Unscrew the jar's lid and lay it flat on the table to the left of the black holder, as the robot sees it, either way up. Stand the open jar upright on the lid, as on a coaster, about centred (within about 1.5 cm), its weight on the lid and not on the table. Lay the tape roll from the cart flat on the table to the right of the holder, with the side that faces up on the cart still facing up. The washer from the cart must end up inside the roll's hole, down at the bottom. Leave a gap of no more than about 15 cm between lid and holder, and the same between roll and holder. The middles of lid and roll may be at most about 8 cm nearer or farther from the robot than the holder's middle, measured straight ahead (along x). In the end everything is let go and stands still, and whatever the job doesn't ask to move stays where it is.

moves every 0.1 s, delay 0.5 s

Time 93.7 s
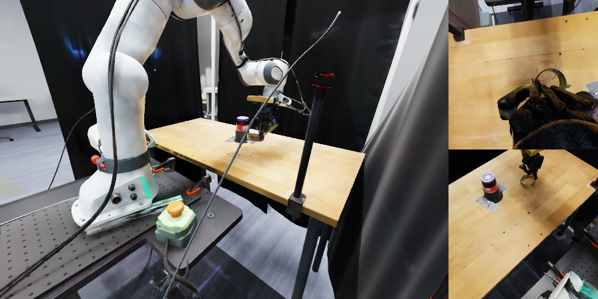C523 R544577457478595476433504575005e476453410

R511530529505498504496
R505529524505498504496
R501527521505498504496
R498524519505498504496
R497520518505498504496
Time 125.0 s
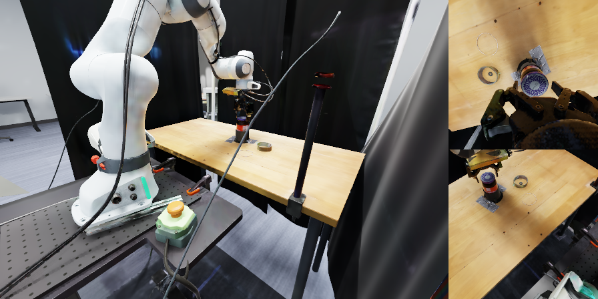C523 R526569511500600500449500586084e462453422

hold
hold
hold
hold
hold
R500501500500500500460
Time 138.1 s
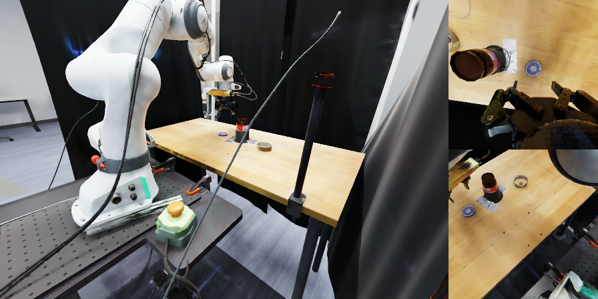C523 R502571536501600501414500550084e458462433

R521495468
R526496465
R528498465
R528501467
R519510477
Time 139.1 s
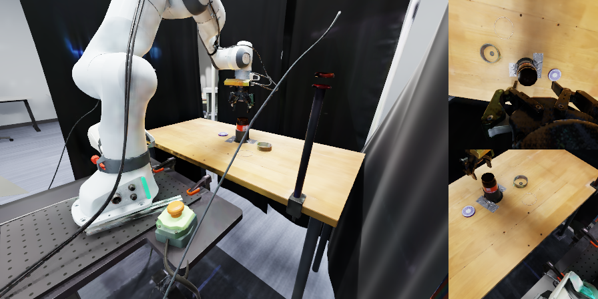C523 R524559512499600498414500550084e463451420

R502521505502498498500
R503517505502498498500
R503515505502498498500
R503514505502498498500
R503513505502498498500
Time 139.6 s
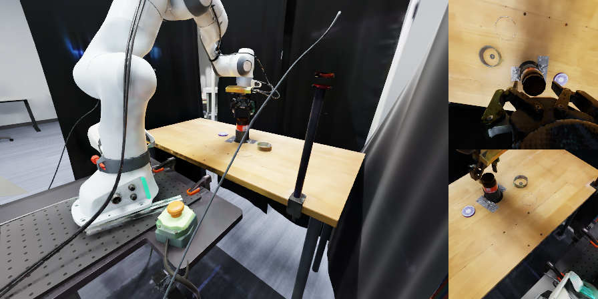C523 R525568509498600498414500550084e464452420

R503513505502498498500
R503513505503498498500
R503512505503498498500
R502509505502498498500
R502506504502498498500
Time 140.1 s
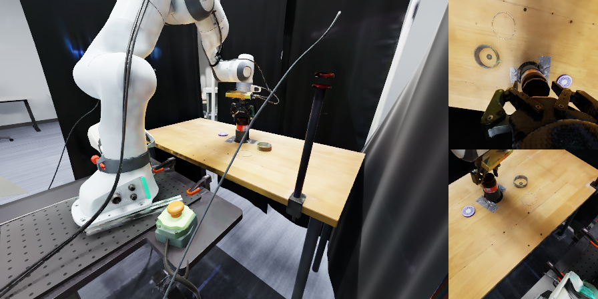C523 R525574509498600498414500550084e465454422

R502503504502498498500
R503502505502498498500
R503502505502498498500
R503502505502498498500
R502502504
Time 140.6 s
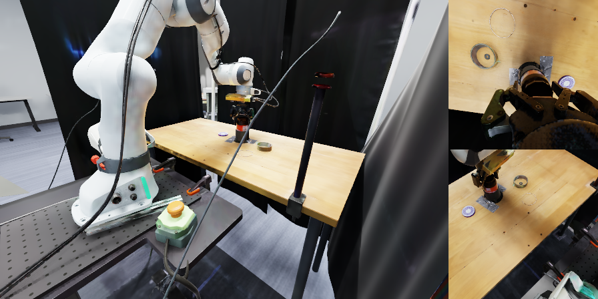C523 R525577509498600498414500550084e466455423

R501502501
R501502500
hold
hold
hold
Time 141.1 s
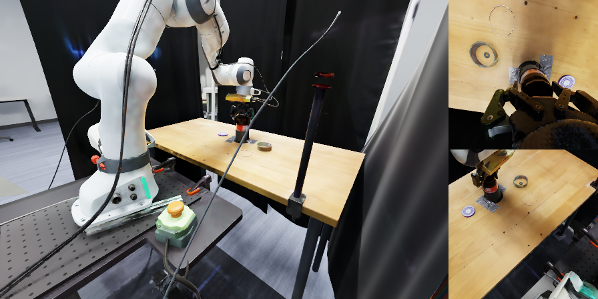C523 R525577510499600499413500549084e466456423

hold
hold
hold
R500499500500500500460
R500499500500500500460
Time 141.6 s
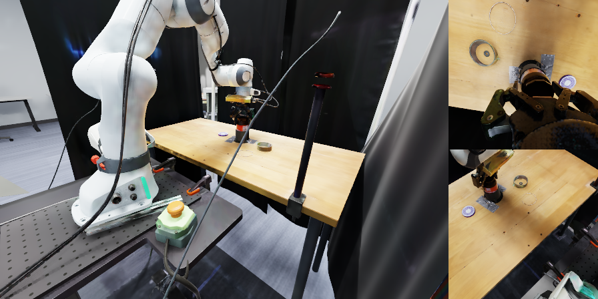C523 R525578510500600500413500549084e466456423

R500499500500500500460
R499499499500500500460
R499498499500500500460
R499498499500500500460
R499498499
R499498499
R499498499
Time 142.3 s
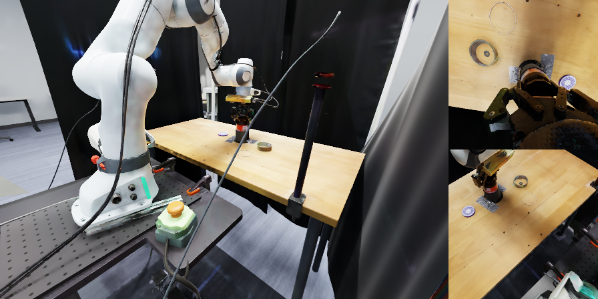C523 R525578510500600500413500549071e466456423

R499498499
R499496499
R499495499
R499491499
R499487499
R499481499
R499475499
R499468499
R499464498
R498460498
R498459497
R498460497
R498460497
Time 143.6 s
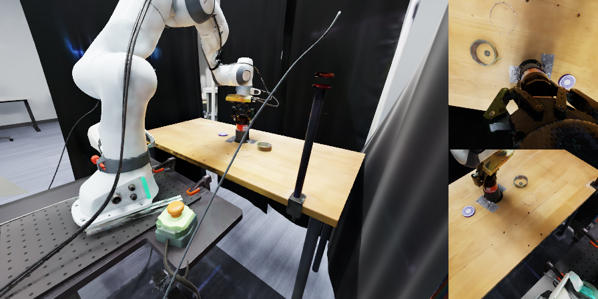C523 R526577510501600500413500549070e465455423

R498462497
R499462497
R499466497
R500469498
R500475498
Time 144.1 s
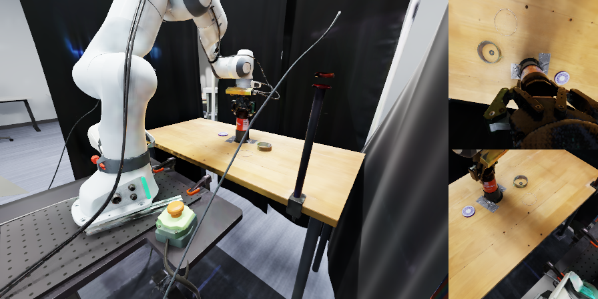C523 R526567510501600501413500549070e463451420

R501481499
R501484499
R501486499
R501486500
R501486500
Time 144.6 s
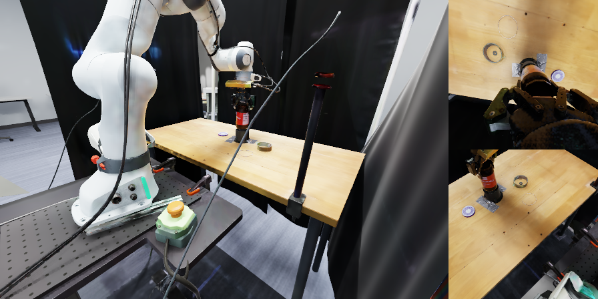C523 R525559510501600501413500549070e462448418

R501487500
R501490501
R501495501
hold
R501502500
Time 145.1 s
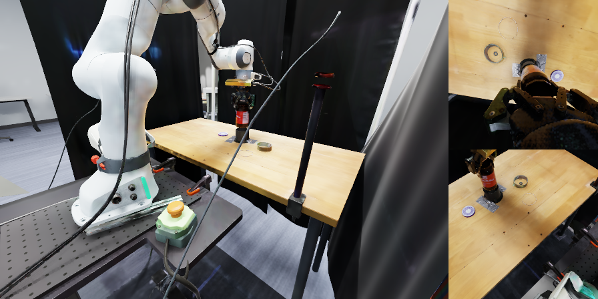C523 R525558509501600500413500549070e461448417

R501503500
R501503500
R500503500
R500503501
R500503501
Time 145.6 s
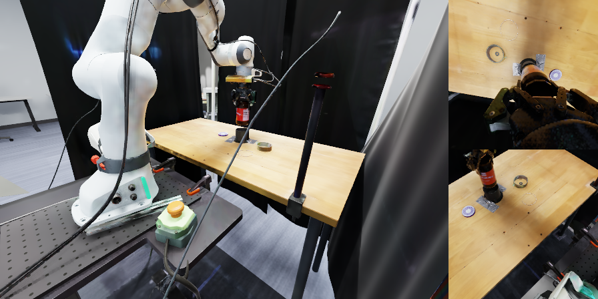C523 R525554510500600500413500549070e461447417

R500503501
R501502501
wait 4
R496499506
R491499511
R480499521
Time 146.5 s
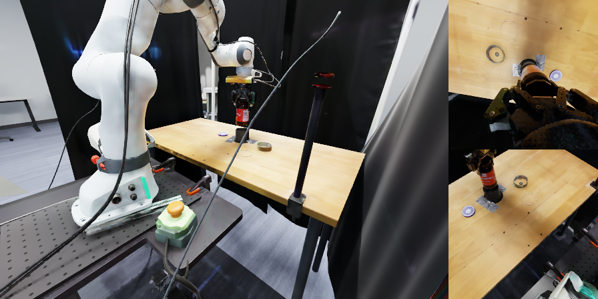C523 R525555509500600499413500549070e461447417

R471499528
R473499526
R470501528
R469503528
R469504528499503500490
R466508529499503500490
R466511530499503500490
R469513527498503500490
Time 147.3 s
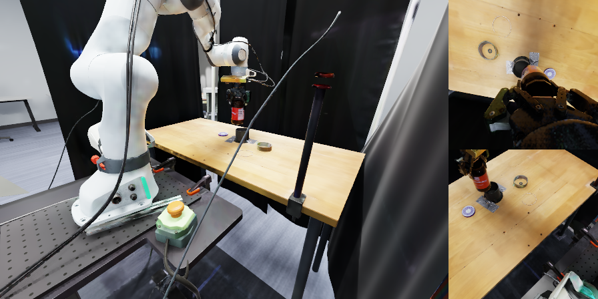C523 R518555516500600500412500547070e459448419

R472519526
R476524524
R485520516
R492522512
R497523508
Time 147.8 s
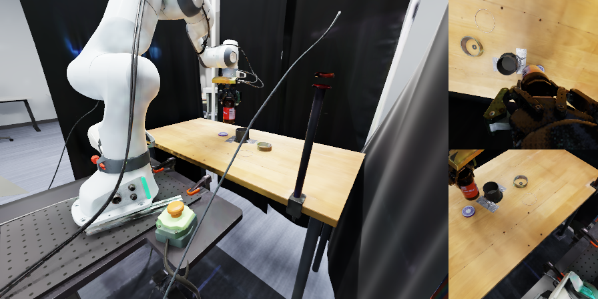C523 R505557527500600501412499547070e456451424

R501517506
R502518506
R502517506
R502514505
R502513505
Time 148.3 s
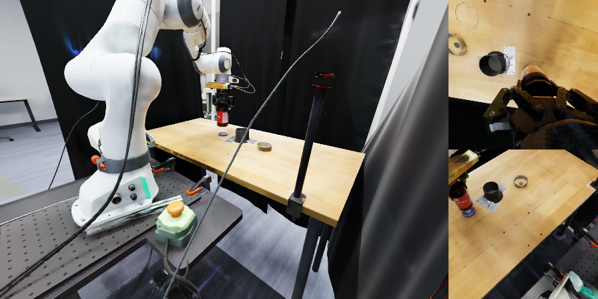C523 R496564534498600500412499548070e455456430

R502512505
R502509505
R502508504
R502508504
R502507504
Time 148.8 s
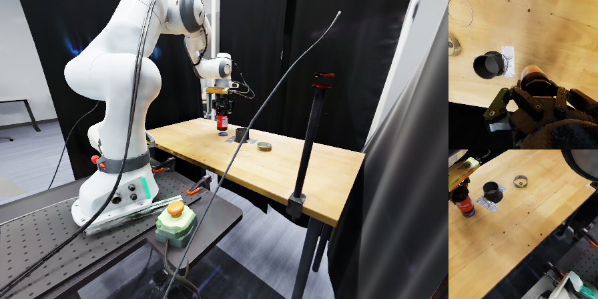C523 R496571534498600499412499548070e456460432

R501507504
R501507504
R501506504
R501506504
R501505504
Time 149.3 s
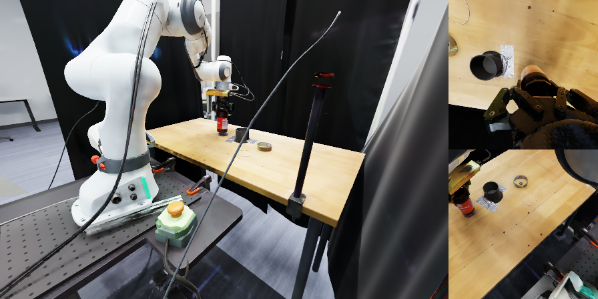C523 R496574534498600499412499548070e456461433

R501504504
R501503504
R501502504
R501501503
R501501502
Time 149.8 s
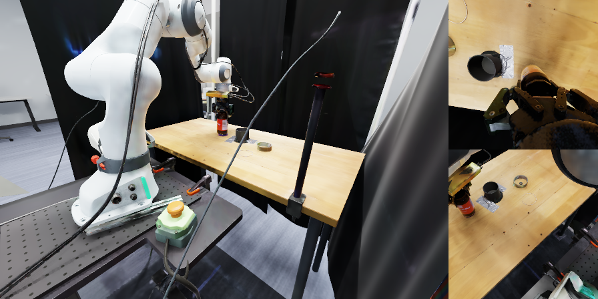C523 R496576534498600499412499548070e456462433

hold
hold
hold
hold
hold
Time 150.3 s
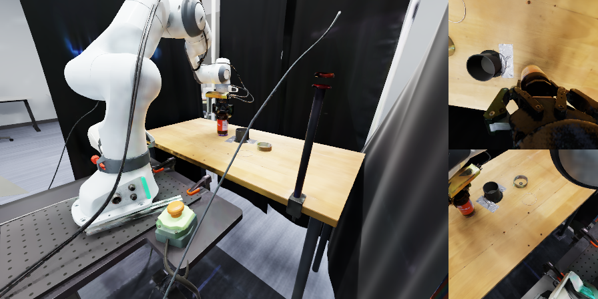C523 R496576535500600499413500549070e456462433

hold
hold
hold
hold
hold
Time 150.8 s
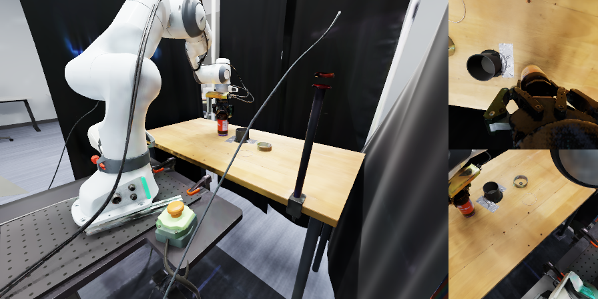C523 R497576535500600499413501550070e457462433

hold
R500500500500499500514
R500500500500499500514
R500500500500499500514
R500500499500499500508
R498503496
R498505495
R498505495
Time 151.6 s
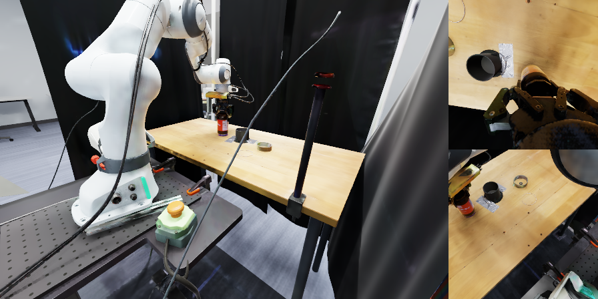C523 R497576535500600500413500550074e457462433

R498505495
R498504495
R499502497
hold
R500488500
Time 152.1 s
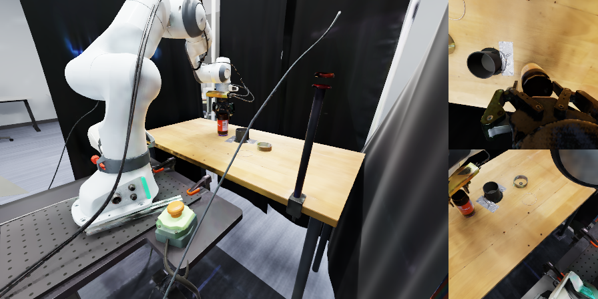C523 R497575536501600500413500549084e457462433

R500476500
R500455500
R500436499
R495426493
R491422489
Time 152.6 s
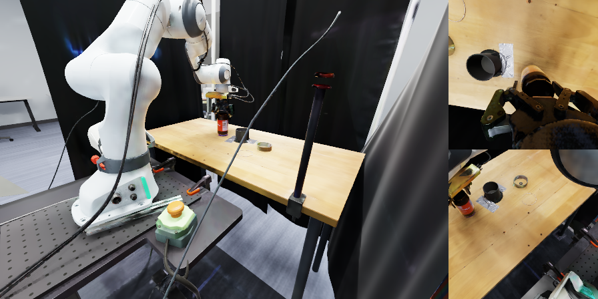C523 R497577535500600499413500549084e457462433

R487435485
R485450483
R488472485
R490487487
R493496490
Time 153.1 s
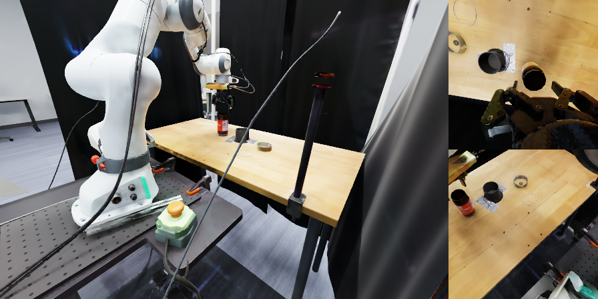C523 R497561536501600501413501549084e455457430

R494499492
R495498494
R496496495
R496495496
R497495497
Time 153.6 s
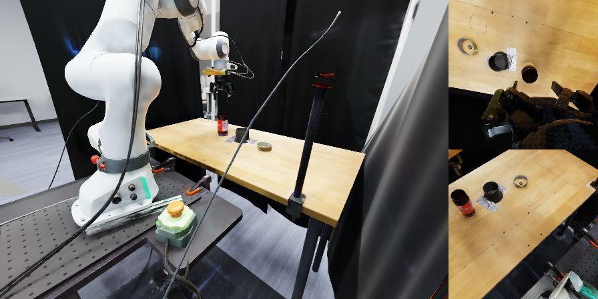C523 R495546533501600501412500548084e452449424

R497497498
R498499499
hold
hold
hold
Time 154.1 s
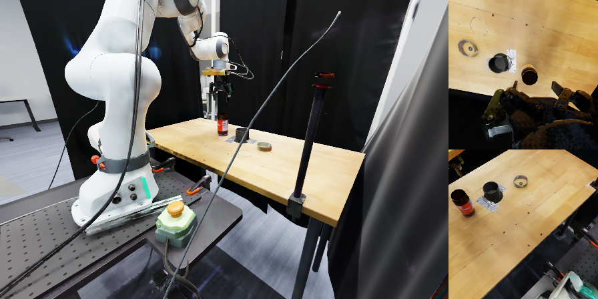C523 R494546532501600500412501548084e452449423

hold
hold
hold
hold
hold
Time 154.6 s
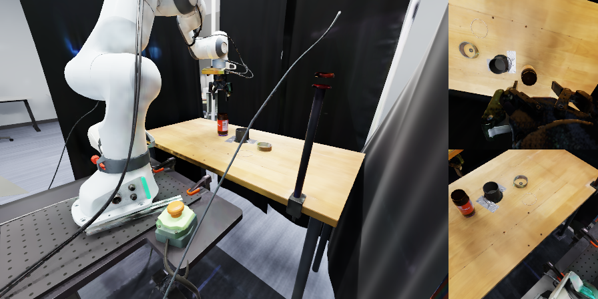C523 R493546531500600499413501549084e452448423

hold
hold
hold
hold
hold
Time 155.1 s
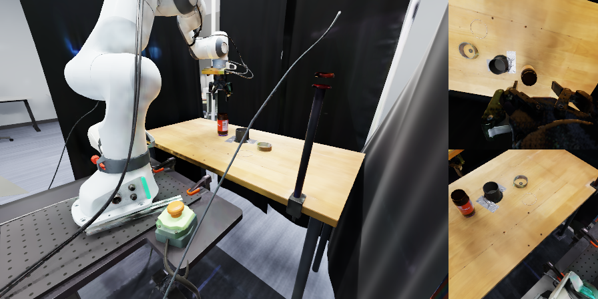C523 R493546531500600499413500549084e452448423

hold
hold
hold
hold
hold
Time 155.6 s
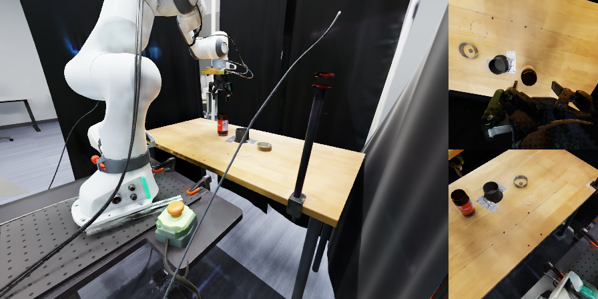C523 R493546531500600499413500549084e452448423

done
